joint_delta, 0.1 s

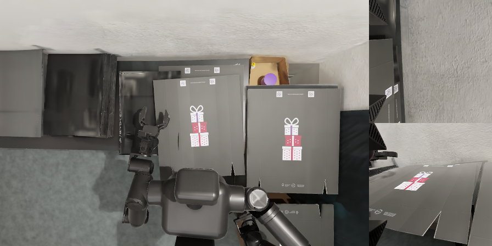R joints 108 -40 22 -128 -93 -27 58, -48 -162 118, 83 44 -34, -38 -1 -93, 108. L joints 47 12 9 -143 15 15 -4, 376 227 141, 96 -15 -24, -15 -99 3, 108. Camera 313 -19 1311, -3 8 -100, 2 -100 -8

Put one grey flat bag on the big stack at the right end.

R500499500500500500500498
